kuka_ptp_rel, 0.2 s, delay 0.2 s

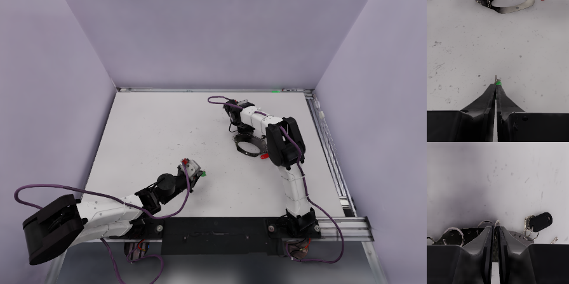R joints 26 133 103 -47 36 19, 452 -181 26, 43 -44 -79, -6 -88 47, 3. L joints -56 62 9 39 -10 -2, 199 60 103, 67 -70 -25, -72 -69 -1, 4. Camera -110 11 854, 52 -1 -86, -1 -100 0

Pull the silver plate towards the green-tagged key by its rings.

R: PTP_REL {A1 -1.14, A2 -1.36, A3 -1.64, A4 1.48, A5 -3.23, A6 -1.22}
R: GRIP(0.0)
L: GRIP(0.0)
